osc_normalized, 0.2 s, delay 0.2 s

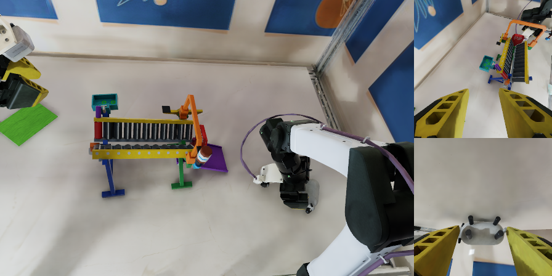R 253 -367 27, -15 -54 -83, 95 -30 2, 75. L 385 242 279, 35 -66 -67, -88 -47 0, 46. Camera -1 -2 699, 53 -14 -84, -8 -99 12

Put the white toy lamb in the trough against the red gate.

[0.001, -0.002, 0.003, -0.001, -0.004, 0.003, -0.57, 0.000, 0.000, 0.000, 0.000, 0.000, 0.000, 0.01]
